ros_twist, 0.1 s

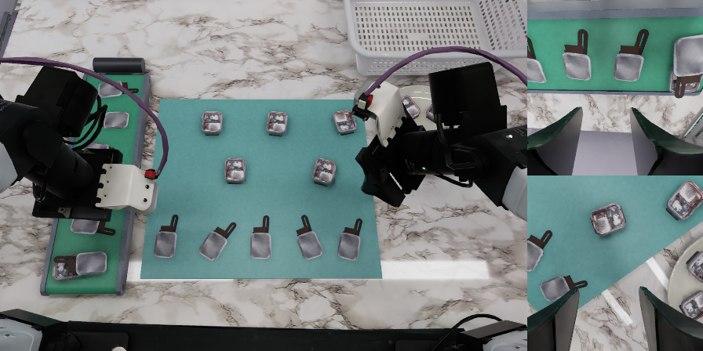R 278 -172 109, 34 52 -78, 83 -56 0, 60. L 224 287 105, 7 -3 -100, -100 3 -7, 49. Camera 7 3 704, 40 0 -92, 2 -100 1

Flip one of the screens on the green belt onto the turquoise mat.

right_twist: {linear: {x: -0.006, y: 0.007, z: 0.002}, angular: {x: 0.04, y: 0.03, z: 0.04}}
right_gripper: {position: 0.060}
left_twist: {linear: {x: -0.015, y: 0.004, z: -0.052}, angular: {x: 0.02, y: 0.02, z: 0.01}}
left_gripper: {position: 0.048}
